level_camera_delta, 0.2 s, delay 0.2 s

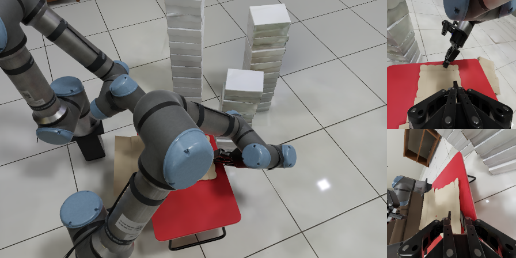R 70 1063 661, -74 58 33, 63 77 8, 28. L -45 954 644, 57 79 -20, 1 -26 -97, 0. Camera 1088, 0 80 60, 100 0 0

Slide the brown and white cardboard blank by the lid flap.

R500498500500500500499 L500500500500500500499
